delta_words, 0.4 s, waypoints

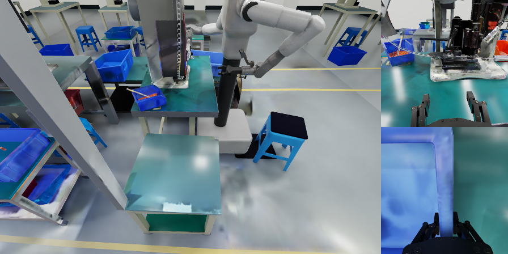R -22 741 1746, -5 100 -4, -100 -5 4, 19. L 193 506 1017, -99 5 9, 9 -8 99, 63. Camera 622, 0 71 70, 100 0 0

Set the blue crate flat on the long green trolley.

R left 6 down 18 near 27 tipnear 1 ccw 3 tipright 4 close 19 L tipaway 0 open 1
